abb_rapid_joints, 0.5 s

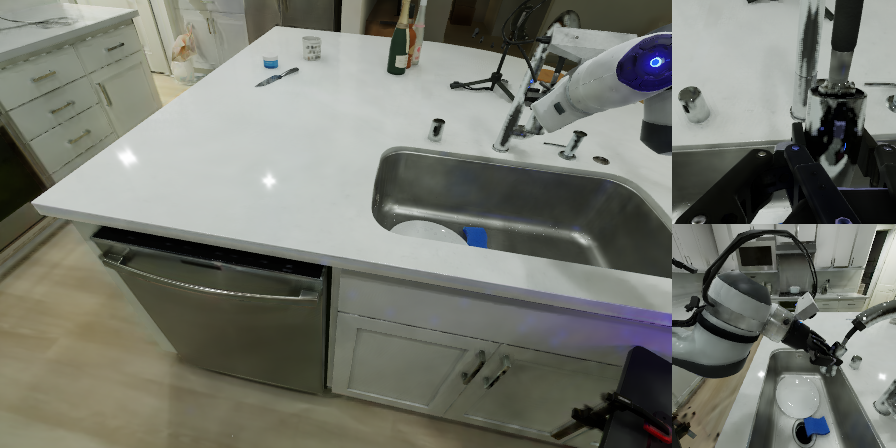R joints -20 12 -15 -113 -91 158 -72, 601 -433 228, 42 -75 -51, -88 -48 -1, 38. Camera 452 431 525, 48 -54 -69, -72 -69 4
MoveAbsJ [-20.2,12.1,-14.6,-112.5,-91.5,158.4,-72.0], vmax, fine, tool0;
g_MoveTo 38.1;

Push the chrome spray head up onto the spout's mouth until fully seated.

MoveAbsJ [-20.9,8.8,-13.1,-110.5,-60.3,155.1,-103.8], vmax, fine, tool0;
g_MoveTo 0.0;
